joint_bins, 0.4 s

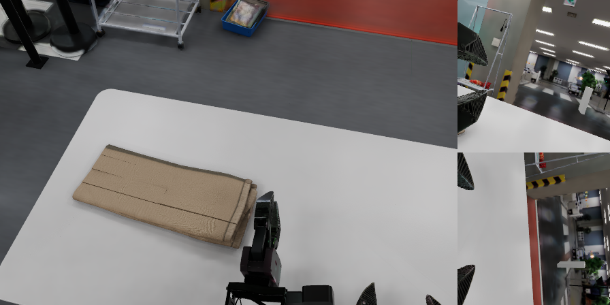R joints 33 0 3 -127 -3 14 2, 418 -192 110, 96 8 -28, 6 -100 -7, 93. L joints -8 13 -54 -100 -51 57 23, 515 62 126, 100 7 -5, -3 -30 -95, 35. Camera 134 49 831, 55 15 -82, 26 -97 0

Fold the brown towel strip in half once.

128 128 128 128 128 128 128 255 128 128 128 126 128 129 126 100
